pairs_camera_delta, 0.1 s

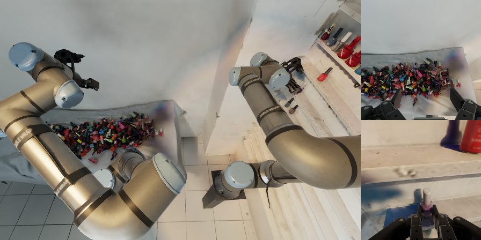R 611 -163 816, 86 33 38, -7 82 -57, 22. L -430 -144 728, -5 9 99, 100 -2 5, 87. Camera 1145, 0 -57 -82

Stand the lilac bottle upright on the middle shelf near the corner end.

R: position x=+0 y=+0 z=+0 rotation rx=+0.0 ry=-0.1 rz=+0.1 grip=+14 | L: grip=+1
